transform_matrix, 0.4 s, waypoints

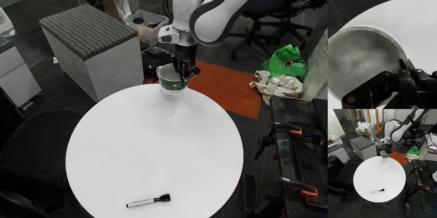R 542 -194 115, -1 -1 -100, -78 63 0, 6. Camera 468 417 610, 17 -67 -72, -97 -23 -2
matrix: -0.631 -0.775 -0.008 0.542 -0.775 0.631 -0.006 -0.194 0.009 0.002 -1.000 0.115; gripper: 0.006

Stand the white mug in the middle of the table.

matrix: -0.909 -0.417 -0.005 0.567 -0.417 0.909 0.003 -0.057 0.003 0.005 -1.000 0.111; gripper: 0.000
